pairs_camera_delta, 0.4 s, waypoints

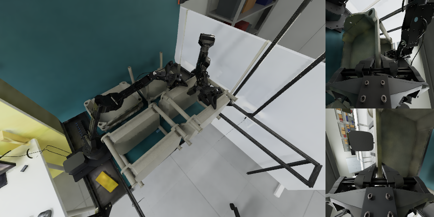R 290 -5 688, 33 94 -5, -32 16 93, 11. L 148 -147 786, 94 24 25, 30 -18 -94, 15. Camera 867, 0 -56 -83

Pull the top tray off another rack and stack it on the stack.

R: position x=-1 y=+0 z=+0 rotation rx=+0.0 ry=+0.0 rz=+0.1 grip=-11 | L: position x=+3 y=+8 z=-5 rotation rx=+2.2 ry=-1.5 rz=+1.1 grip=-15
